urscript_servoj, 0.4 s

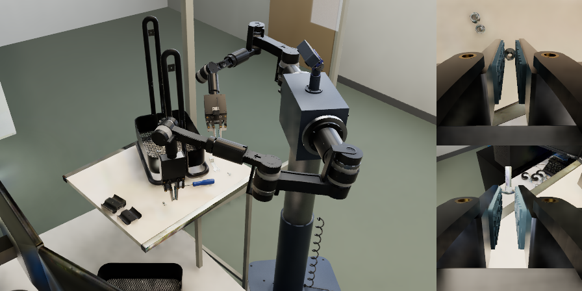R joints 4 32 -104 137 54 -57, 374 -25 189, 1 83 -55, 100 -2 -1, 11. L joints -9 96 -20 84 -95 -129, 568 153 54, 2 -6 -100, -98 -22 0, 9. Camera 539 1559 1251, -9 -82 -56, -99 10 0
servoj([0.0661, 0.5625, -1.8151, 2.3906, 0.9455, -0.9862]) # right
rq_move(222) # right
servoj([-0.1489, 1.6743, -0.3439, 1.4608, -1.6627, -2.2448]) # left
rq_move(227) # left

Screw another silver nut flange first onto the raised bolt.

rq_move(255) # right
servoj([-0.2152, 1.5273, -0.5976, 1.3521, -1.6105, -2.3302]) # left
rq_move(255) # left
